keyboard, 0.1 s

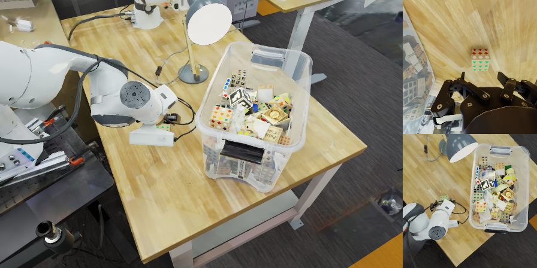R -146 736 651, 5 86 50, -100 0 8, 88. Camera 831, 0 78 63, 100 0 0

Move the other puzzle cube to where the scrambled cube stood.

> x1
